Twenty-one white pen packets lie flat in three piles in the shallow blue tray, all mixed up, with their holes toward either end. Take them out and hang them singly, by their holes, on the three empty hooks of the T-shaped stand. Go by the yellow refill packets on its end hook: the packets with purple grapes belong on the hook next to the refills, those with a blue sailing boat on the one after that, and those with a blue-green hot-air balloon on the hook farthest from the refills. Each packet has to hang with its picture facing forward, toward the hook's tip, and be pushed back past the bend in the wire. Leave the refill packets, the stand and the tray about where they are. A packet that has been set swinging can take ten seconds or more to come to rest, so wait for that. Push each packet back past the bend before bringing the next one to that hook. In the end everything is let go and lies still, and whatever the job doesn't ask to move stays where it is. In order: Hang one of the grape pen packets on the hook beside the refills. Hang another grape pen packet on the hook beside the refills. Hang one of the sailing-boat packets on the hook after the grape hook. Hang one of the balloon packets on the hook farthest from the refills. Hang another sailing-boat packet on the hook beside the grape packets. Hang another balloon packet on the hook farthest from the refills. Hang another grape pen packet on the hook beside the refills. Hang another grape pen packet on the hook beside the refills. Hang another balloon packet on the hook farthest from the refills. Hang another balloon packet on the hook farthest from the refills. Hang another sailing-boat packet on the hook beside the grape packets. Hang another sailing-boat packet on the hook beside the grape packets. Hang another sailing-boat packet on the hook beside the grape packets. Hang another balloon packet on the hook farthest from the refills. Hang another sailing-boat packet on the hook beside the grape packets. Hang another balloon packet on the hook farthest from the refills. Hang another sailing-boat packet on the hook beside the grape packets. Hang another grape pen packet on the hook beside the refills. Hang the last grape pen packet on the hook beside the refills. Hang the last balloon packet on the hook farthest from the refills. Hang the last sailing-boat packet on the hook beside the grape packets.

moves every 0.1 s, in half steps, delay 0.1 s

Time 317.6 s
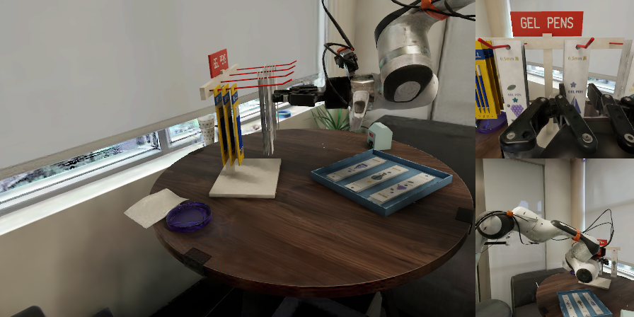C523 R518540448402499518518501598042e638486346

R582506478502494483500
R592510468505488468500
R592512458506484457500
R586514455504484451500
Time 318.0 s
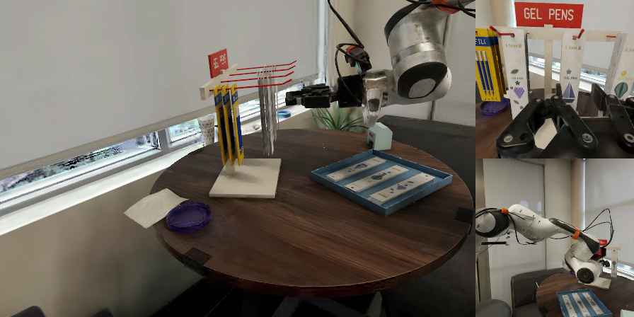C523 R527543447401508514514496599047e642484344

R581524454505486448500
R578532456505488445500
R575538456505490445500
R575540459506490447500
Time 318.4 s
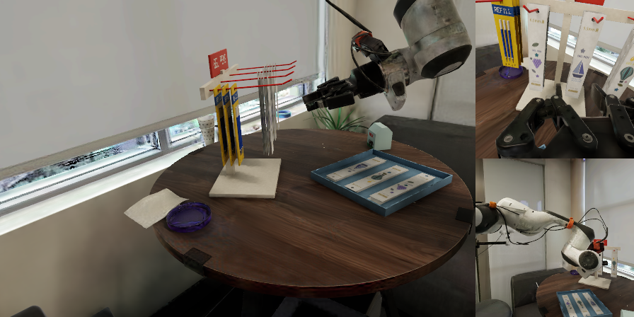C523 R538546441406533504501489599047e647480339

R571542461506490447500
R570542463508490445500
R567542462509490447500
R563540463509490447500
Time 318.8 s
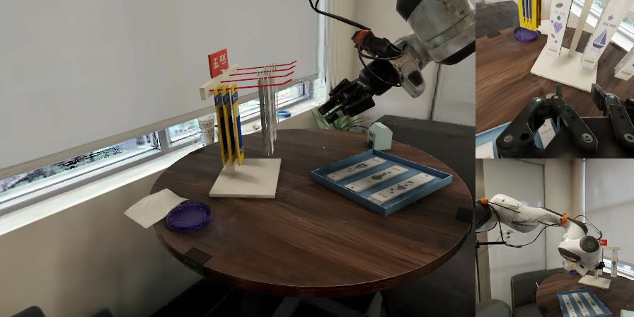C523 R548554435418558497487487598047e650478335

R561540464510490449500
R560542466510490449500
R558542467512490450500
R557544465512488450500
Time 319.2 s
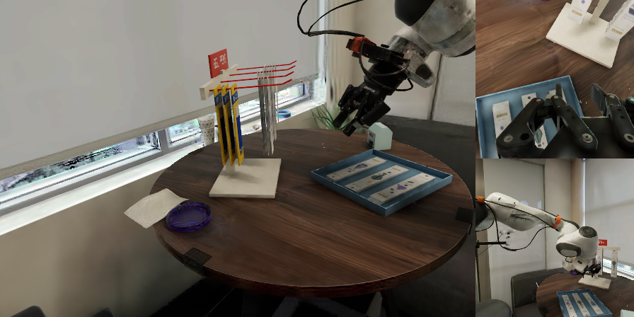C523 R556562430438578494475487596047e652478332

R553544463510488449500
R551546462509486450500
R547546463509486450500
R542546466510486451500
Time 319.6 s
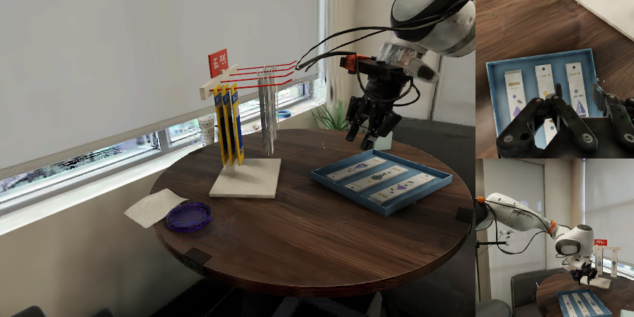C523 R565571426463593495463491593047e651477331

R527532476508492465500
R518530484506494469500
R514530486506494472500
R513532490506494472500
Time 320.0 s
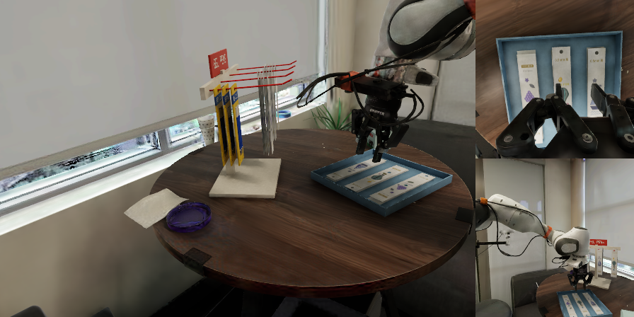C523 R570577422482598496455495589047e650477331

R507526492505494478500
R500522497505496483500
R497516500504498489500
R496512501505500491500
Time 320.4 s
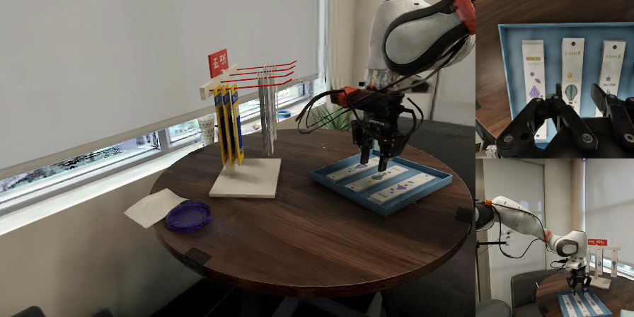C523 R573582420493600497451499587047e648478332

R496510501504500492500
R493510501504500492500
R493512501504500492500
R493508501503502495500
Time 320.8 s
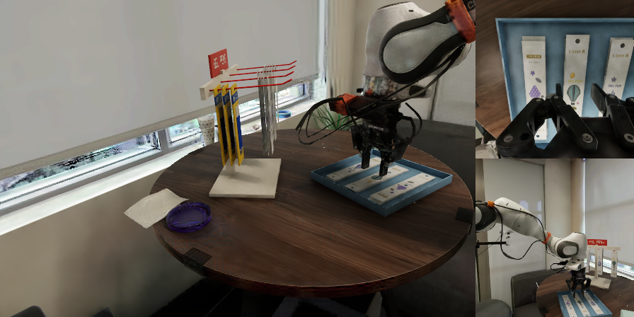C523 R574585420498600498450501587047e647479333

R491502502
R490496503
R490492503
R490492503
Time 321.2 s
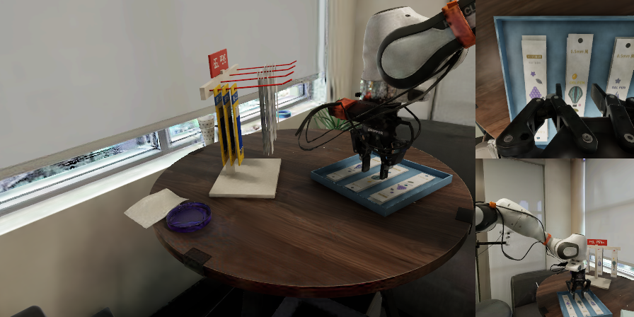C523 R574587420499600498450501587047e646479333

R490492503
R490492503
R491492505
R494494505
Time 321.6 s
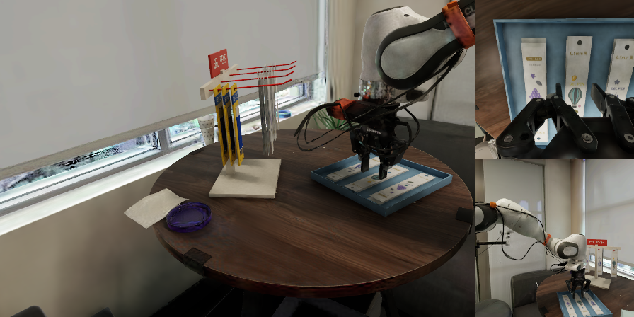C523 R573586419500600499451501587047e646479333

R499496506
R501498504
hold
hold
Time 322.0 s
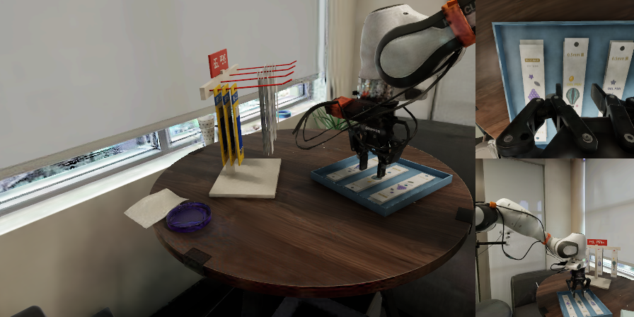C523 R572585420499600499451500587047e646479333

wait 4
R500508500
R500514500
R499520498
R499524498
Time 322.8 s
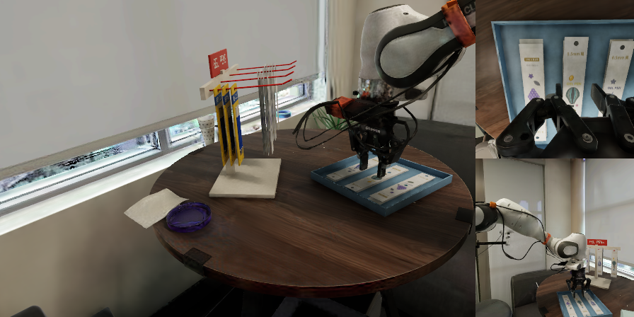C523 R573586420499600499451500587047e646479333

R499528498
R497526500
R499522498
R500516497
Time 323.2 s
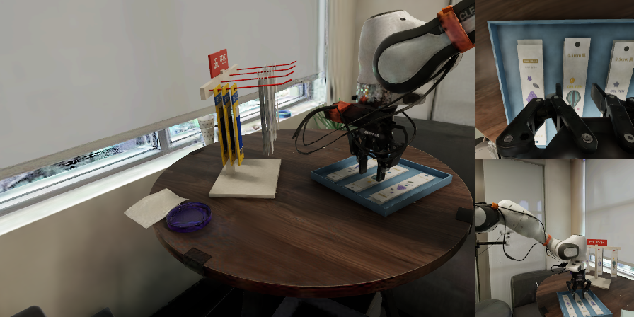C523 R572588420500600499451501587047e645480334

R500510497
R500508497
R500508497
R500508497
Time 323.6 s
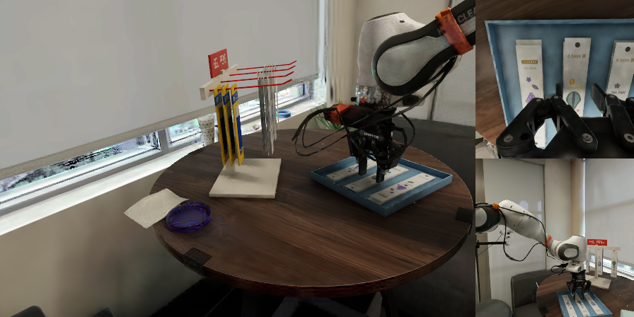C523 R572589420500600499451501587047e644480334

R502508496
R502504496
hold
hold
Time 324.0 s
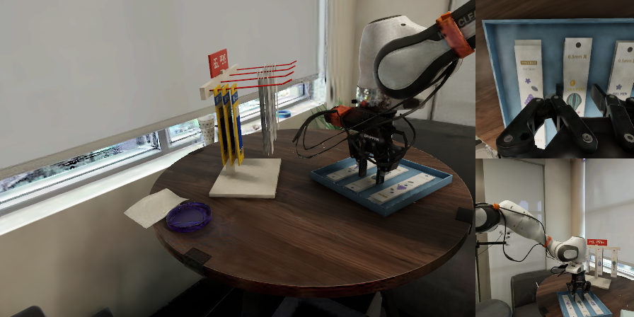C523 R572590420500600499451500587047e644480334

R500496497
R500496497
R500496497
R500496497
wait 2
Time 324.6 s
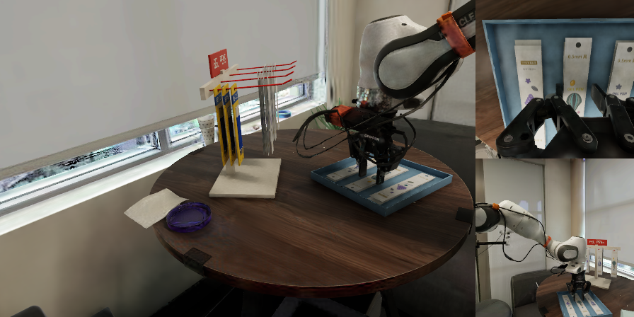C523 R572590420499600500451500587047e645480334

hold
hold
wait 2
R500500500499500498460
R500502500499500498460
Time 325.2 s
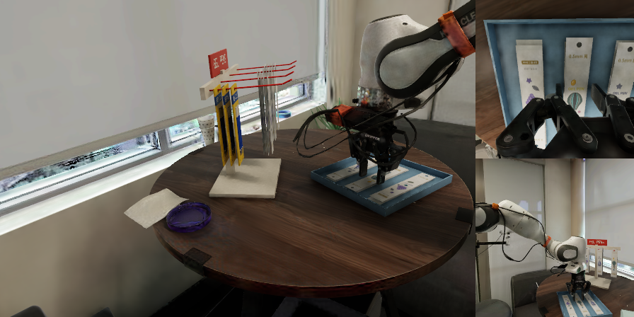C523 R572590420499600500451500587046e645480334

R500502500499500498460
R500502500499500498465
R500502500499500498468
R500502500499500498468
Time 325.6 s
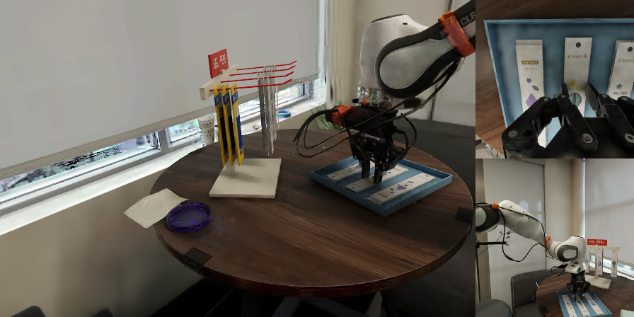C523 R572590420499600500451500587032e645479334

R500470500499500498468
R500440500
R495412509496508514490
R491392520495516529490
R489390537492522542490
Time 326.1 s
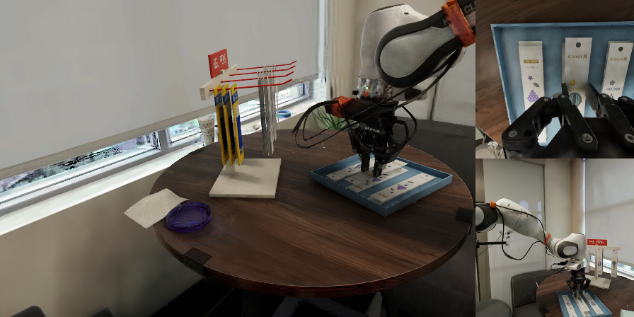C523 R571584420496600499453499588032e647479333

R493396549490522546490
R488406563490522549490
R482416570490522549490
R474422577493522549490
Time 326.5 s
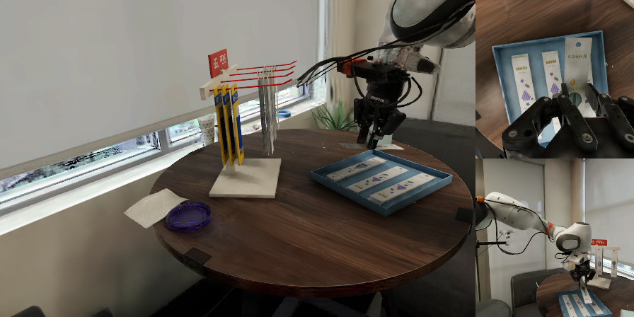C523 R569568426472596497466493594032e652477331

R469426580493522549490
R466430586494524548490
R462434594494524548490
R460440601494526548490
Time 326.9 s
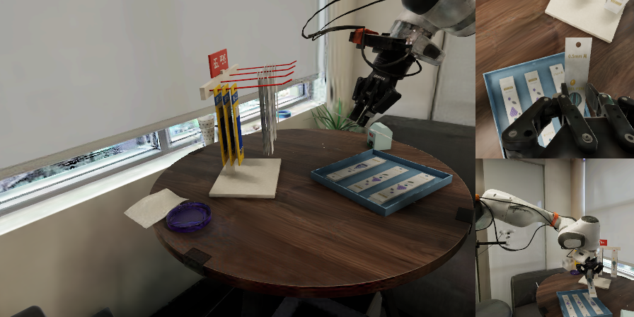C523 R566556435447585497480491598032e653477332

R457444603494526548490
R454448606496526547490
R451450605496526547490
R448456602498524545490
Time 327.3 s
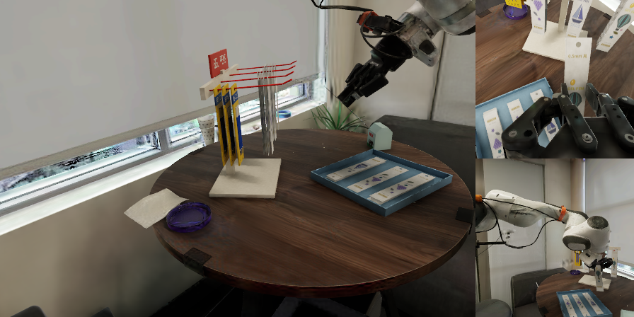C523 R560547446427568501495493600032e652479336

R451462593497522541490
R455472582498520532490
R458480569498518530490
R461484557498516527490
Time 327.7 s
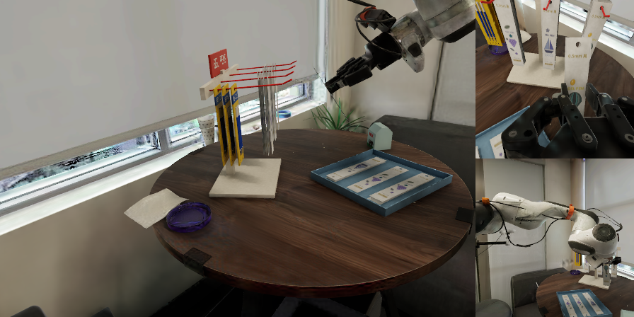C523 R553540457415551508507496600032e649481341

R464490549499514524490
R471494544498514520490
R479496537500510516490
R480498533500510513490
